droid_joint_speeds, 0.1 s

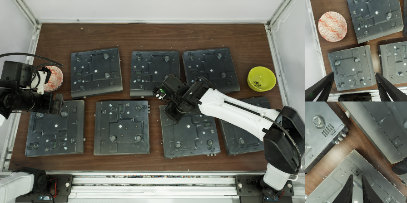R joints 50 113 83 -46 -1 -1, 271 -72 59, 15 18 -97, 78 -63 0, 17. L joints -8 72 62 -61 0 0, 265 362 163, 32 -4 -95, -13 -99 0, 87. Camera -1 6 861, 36 0 -93, 0 -100 0

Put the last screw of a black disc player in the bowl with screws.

[0.00, 0.04, -0.05, 0.09, 0.00, 0.00, 0.80, 0.00, 0.00, 0.00, 0.00, 0.00, 0.00, 0.00]
